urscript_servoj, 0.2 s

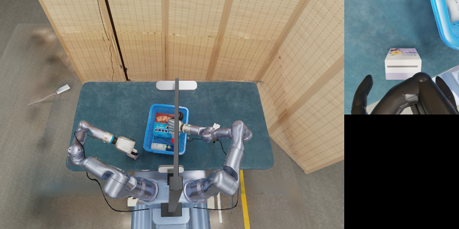R joints 68 -78 16 -90 -78 16 -57, 437 -37 98, 15 -19 -97, 11 98 -18, 55, tips -36 86 118, -50 133 130, -45 78 79, -57 79 65, -69 78 49. L joints -34 -73 -41 -50 18 -96 159, 264 255 119, -1 1 -100, -47 -89 0, 93, tips 20 73 135, 32 153 136, 36 77 86, 48 79 70, 62 79 57. Camera -173 14 1372, 48 -1 -88, 1 -100 2
servoj([1.1821, -1.3535, 0.2814, -1.5692, -1.3699, 0.2844, -1.0008]) # right
rq_move(117) # right
set_thumb([-0.036, 0.086, 0.118]) # right
set_index([-0.050, 0.133, 0.130]) # right
set_middle([-0.045, 0.078, 0.079]) # right
set_ring([-0.057, 0.079, 0.065]) # right
set_little([-0.069, 0.078, 0.049]) # right
servoj([-0.5886, -1.2676, -0.7114, -0.8691, 0.3227, -1.6756, 2.7730]) # left
rq_move(18) # left
set_thumb([0.020, 0.073, 0.135]) # left
set_index([0.032, 0.153, 0.136]) # left
set_middle([0.036, 0.077, 0.086]) # left
set_ring([0.048, 0.079, 0.070]) # left
set_little([0.062, 0.079, 0.057]) # left

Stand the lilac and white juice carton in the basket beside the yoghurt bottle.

servoj([1.1621, -1.4042, 0.2704, -1.5189, -1.4379, 0.2928, -0.9586]) # right
rq_move(233) # right
set_index([-0.050, 0.132, 0.130]) # right
rq_move(5) # left
set_thumb([0.020, 0.074, 0.135]) # left
set_index([0.032, 0.152, 0.136]) # left
